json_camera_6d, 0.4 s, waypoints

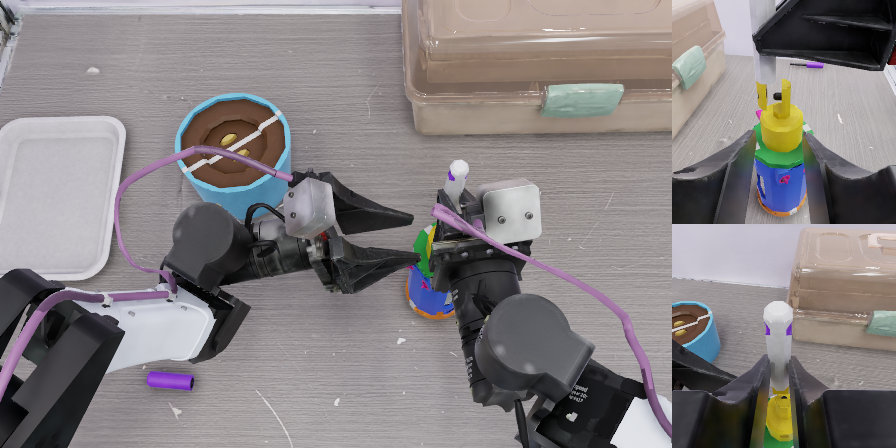R 112 -24 674, -13 -90 42, 99 -13 3, 16. L 70 13 733, 98 -19 -11, 12 90 -43, 39. Camera 856, -4 -42 -90
{"right": {"position": [0.112, -0.024, 0.674], "rotation": [-0.028, -0.422, -0.906, 0.991, -0.130, 0.030], "gripper": 0.016}, "left": {"position": [0.070, 0.013, 0.733], "rotation": [-0.181, -0.403, -0.897, 0.122, 0.896, -0.427], "gripper": 0.039}}

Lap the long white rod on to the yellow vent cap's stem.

{"right": {"position": [0.116, -0.021, 0.678], "rotation": [-0.049, -0.432, -0.901, 0.991, -0.134, 0.010], "gripper": 0.001}, "left": {"position": [0.070, 0.014, 0.733], "rotation": [-0.180, -0.404, -0.897, 0.123, 0.895, -0.428], "gripper": 0.038}}
